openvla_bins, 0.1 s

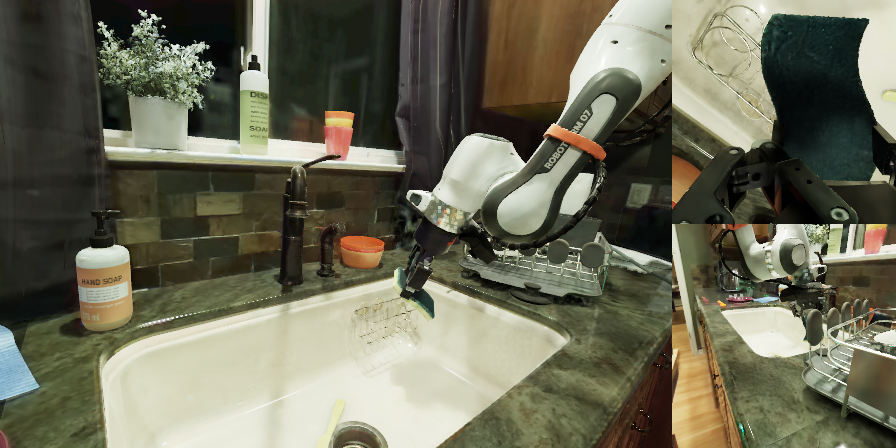R 154 136 717, -33 83 45, -23 40 -89, 62. Camera 280, 7 -98 -19

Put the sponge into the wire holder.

123 123 136 129 142 146 67
